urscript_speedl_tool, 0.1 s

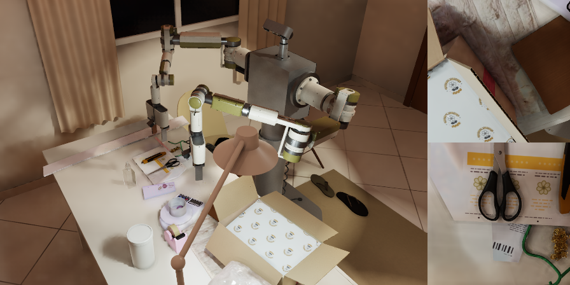R -270 1076 1638, 0 100 0, -62 0 78, 84. L -63 950 1200, 0 100 0, -16 0 99, 83. Camera 1292, 0 56 83, 100 0 0

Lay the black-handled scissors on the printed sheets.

halt
